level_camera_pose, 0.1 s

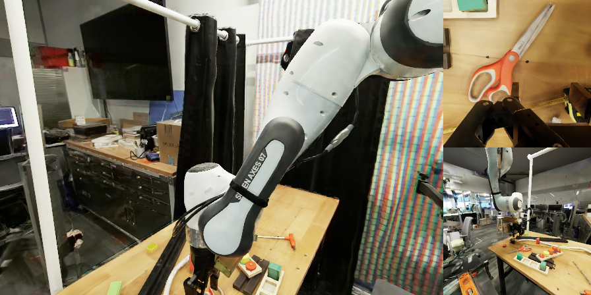R -40 501 433, 2 100 -4, -51 -2 -86, 55. Camera 606, 0 25 97, 100 1 0
R490625358502600496449498414055

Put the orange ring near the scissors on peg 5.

R487624349501600498447499415055
